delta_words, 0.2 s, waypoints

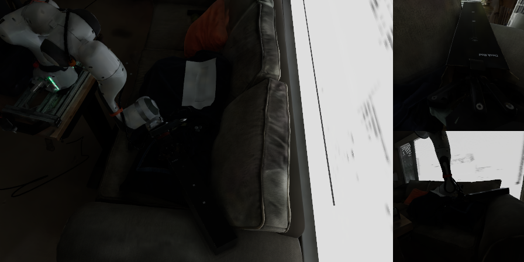R -79 1144 562, 51 32 -80, -83 -5 -55, 1. Camera 1269, 0 84 54, 100 0 0

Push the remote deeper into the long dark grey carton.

R left 2 up 3 away 1 tipaway 0 close 1
